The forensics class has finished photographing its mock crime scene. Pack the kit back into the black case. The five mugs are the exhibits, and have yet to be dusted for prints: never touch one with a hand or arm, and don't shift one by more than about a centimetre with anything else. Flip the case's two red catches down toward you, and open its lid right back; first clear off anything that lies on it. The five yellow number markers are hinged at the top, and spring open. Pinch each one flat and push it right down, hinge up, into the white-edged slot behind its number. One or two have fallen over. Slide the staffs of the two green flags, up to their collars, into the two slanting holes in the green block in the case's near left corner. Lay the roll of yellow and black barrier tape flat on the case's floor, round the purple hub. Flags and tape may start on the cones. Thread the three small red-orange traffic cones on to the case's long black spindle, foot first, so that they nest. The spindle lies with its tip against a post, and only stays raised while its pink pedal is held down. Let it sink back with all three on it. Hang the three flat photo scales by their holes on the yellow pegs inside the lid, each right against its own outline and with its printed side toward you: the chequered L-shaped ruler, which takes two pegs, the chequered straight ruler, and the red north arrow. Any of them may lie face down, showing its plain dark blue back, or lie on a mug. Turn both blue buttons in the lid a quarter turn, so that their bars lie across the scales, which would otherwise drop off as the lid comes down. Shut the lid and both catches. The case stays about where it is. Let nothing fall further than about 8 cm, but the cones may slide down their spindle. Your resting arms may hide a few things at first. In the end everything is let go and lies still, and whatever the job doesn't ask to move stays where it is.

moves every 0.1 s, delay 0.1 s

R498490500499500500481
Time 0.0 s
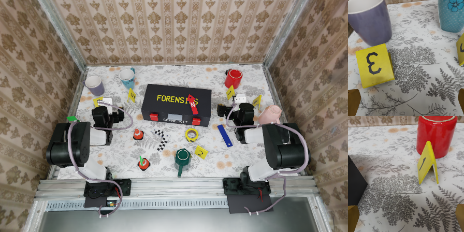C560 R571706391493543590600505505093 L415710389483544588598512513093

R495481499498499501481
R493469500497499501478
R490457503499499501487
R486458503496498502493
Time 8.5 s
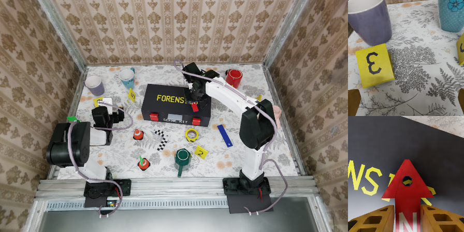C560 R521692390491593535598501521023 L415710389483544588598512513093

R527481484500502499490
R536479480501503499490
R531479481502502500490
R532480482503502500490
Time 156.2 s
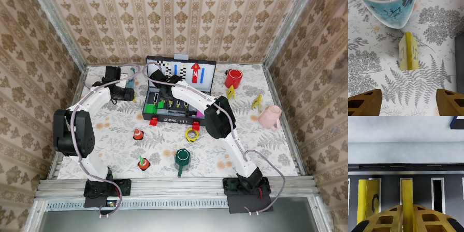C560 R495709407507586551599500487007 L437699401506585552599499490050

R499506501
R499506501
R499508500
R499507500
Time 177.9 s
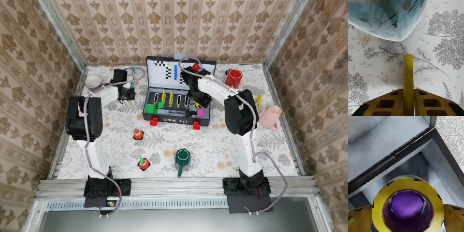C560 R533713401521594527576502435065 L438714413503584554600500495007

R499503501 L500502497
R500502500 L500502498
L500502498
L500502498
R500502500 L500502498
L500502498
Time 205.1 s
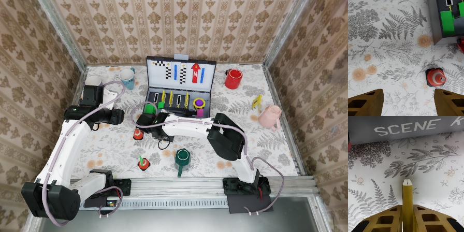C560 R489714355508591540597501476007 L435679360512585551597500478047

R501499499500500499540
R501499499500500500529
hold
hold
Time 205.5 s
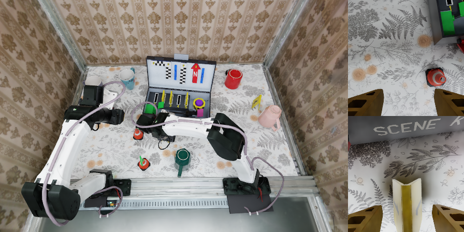C560 R489715354509591539597501476048 L435679360512585551597500478047

R499497501
R499497501
R499497501
R499497500
R499497500
R499497500
R499497501
R499497501
R499497501
R497487496
R496477491
R497466488
R497457485
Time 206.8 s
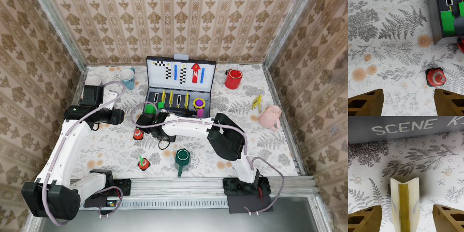C560 R489712353509592539597500477048 L435679360512585551597500478047

R505455489501504501500
R514457495501507500500
R523462501500510499500
R529464506500512498500
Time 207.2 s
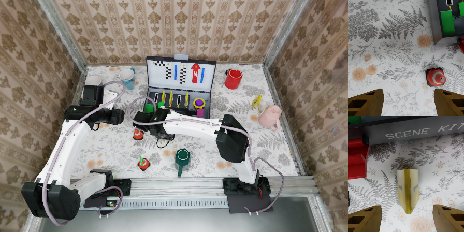C560 R489700351508591540597503475048 L435679360512585551597500478047

R535468511501515499500
R542471517502518499500
R539476515502517499500
R540481515502517498500
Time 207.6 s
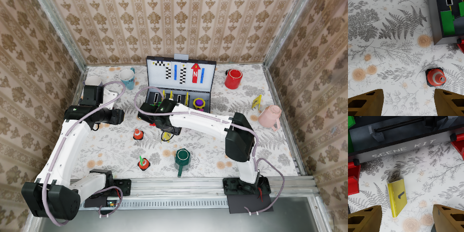C560 R499692356514591539592503461048 L435679360512585551597500478047

R542486514502518498500
R542489515502518498500
R546491516502519498519 L508502497499500500500
R549495515502520497519 L516505495497501499500
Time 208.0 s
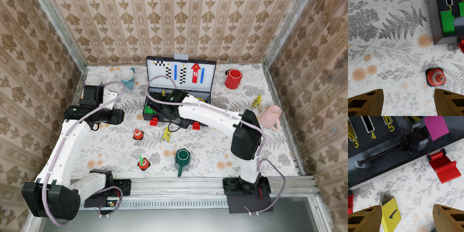C560 R509688362519590538584505446057 L435680360512585551598499478047

R546499513501519497510 L519507494496500499500
R546500512501519497500 L526510490495499499500
R545500512501518497500 L531513487494497500500
R545500512501518497500 L535515486493496500500
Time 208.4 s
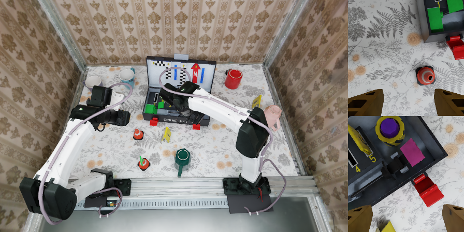C560 R522687369526590536573506432067 L445682358516587547596497473047

R544499512501518497500 L534515486493494500500
R544500512501518497500 L532516487494493501500
R544501511501518497500 L532515487495493501500
R534501505501513497500 L521511492497493501500
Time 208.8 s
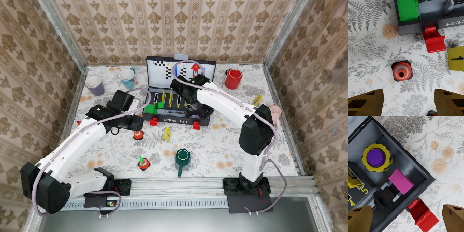C560 R534687375533589532559507420067 L459687353516590540596495472047

R533500505501513497500 L521510493498493502500
R534499507501514497500 L525510492499493502500
R539499511501516498500 L533512489499494503500
R533500508501514497500 L525507493500495502500
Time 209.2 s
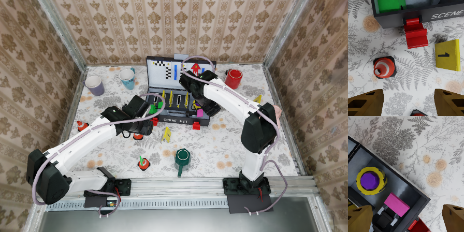C560 R544687379537588529548508413067 L468692349514592536596497473047

R534500509501514497500 L523504497502494501500
R535500511501515497500 L526501498503494500500
R537500513501516497500 L530502497503495501500
R542500517501519497500 L531500497504496500500
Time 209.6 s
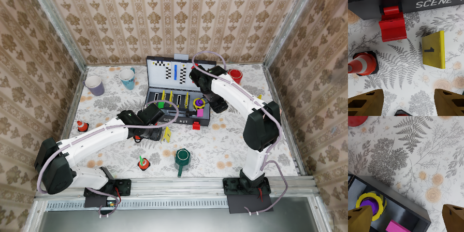C560 R554687383541587525535510407067 L477697345510593534596499474047

R542502518500519496500 L527497500505495499500
R538507517499518496500 L523494502505495499500
R539510515498518496500 L518493504505495499500
R541510515498518496500 L513492504504496499500
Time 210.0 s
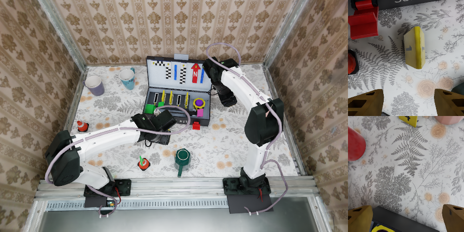C560 R567686389546586520517513402067 L484700343510593535597499475047

R540508515498518496500 L509492504504497500500
R541510516498518496500 L507491504503497500500
R540513515497518496500 L505491505503498500500
R539515513497518496500 L503491505503498500500
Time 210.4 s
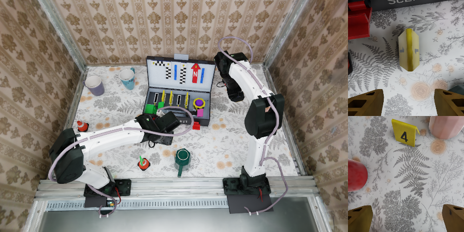C560 R579686396550585514500516401067 L486700343510593536597499476047

R539519512496518496500 L502491504503498500500
R539523512496518496500 L502491504503499500500
R534523510495516496500 L502491504503499500500
R529528507494514497506 L502492503
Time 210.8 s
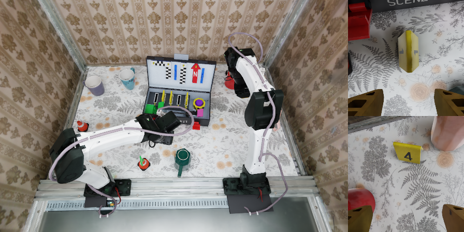C560 R591690402553585505483517403067 L487699344510592537597499477047

R523529503494511497506 L500495502
R519529501494509498500 L498499500
R513523499494507498500 L497502499
R512521501495506498507 L497502498
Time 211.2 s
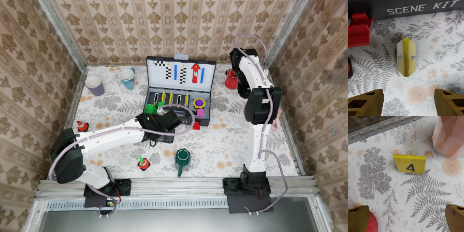C560 R597696404554584499474515405072 L487697345511591540597498477047

R510520500495505498507 L497502498
R511521499495505498500 L497502498
R511522498494505498500 L498501498
R510521499495505498500
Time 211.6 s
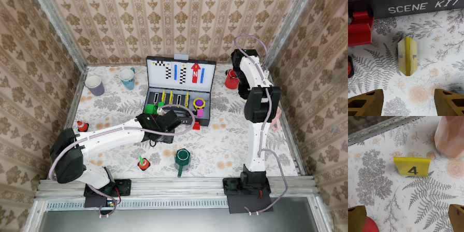C560 R599699405554584497472515405079 L487697345510592539597499478047

R509519499495505498500
R508518499495504498500
R508518499495504498500
R508518497495504498500
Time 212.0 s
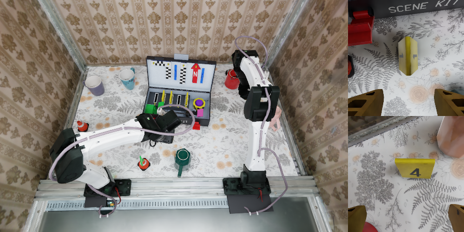C560 R600701407554584496470515406079 L487697344510592539597499478047

R507516495495504498500
R506514495495503498500
R505514495495503499500
R505514495494502499500
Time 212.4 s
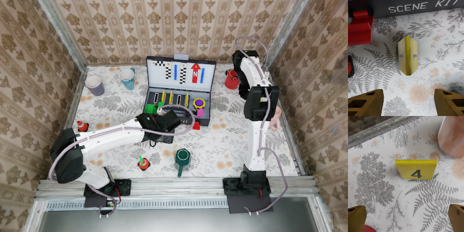C560 R601701407555584495469515406079 L487697344510592539597499477047

R505514495495502499500
R504512495495502499500
R502507495496501499500
R501502496
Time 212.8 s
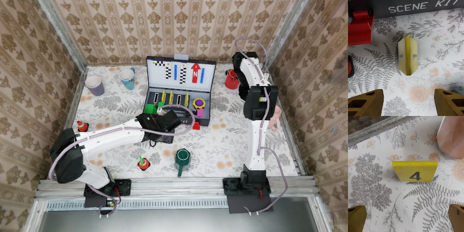C560 R602705406555583491467512406079 L487697344510592539597499477047

hold
R500498500
hold
hold
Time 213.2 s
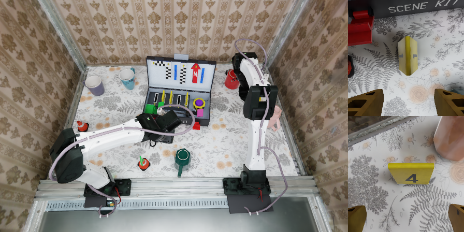C560 R602705406555583490467511406079 L487697344510592539597499477047

hold
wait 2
R505510497497502501500 L501512504
R511520494494503502500 L502523509500499500500
R516528492492504502500 L502532512
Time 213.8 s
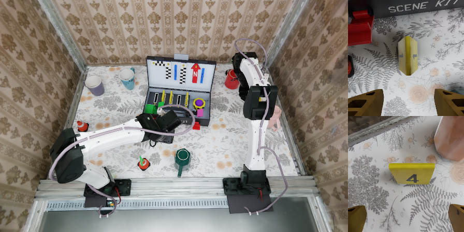C560 R603706405555582488466510406079 L487699345509592539597500477047

R516528491492504502500 L503534512
R513523492494503502500 L503529514501499498500
R505513496497501502500 L505518512502500497500
R503510497 L505515511502500497500
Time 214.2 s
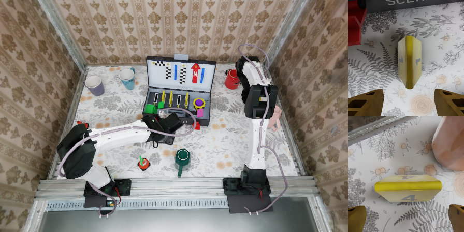C560 R609714403554582480461503408079 L488707347507592538598501479047

R503512497 L503515509
R504515497 L501517508
R505514498 L499518508
R504511502501499502500 L499515507
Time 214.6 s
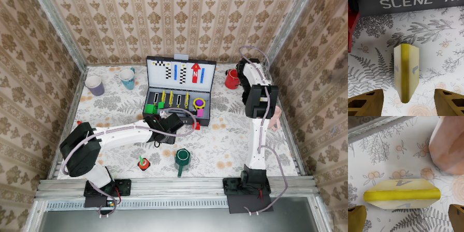C560 R610717401554581477461500408079 L489710349508592539598500480047

R503509502 L499514507
R503509503502498502500 L500514506
R504511502502498502500 L500515506
R503510502 L499513505
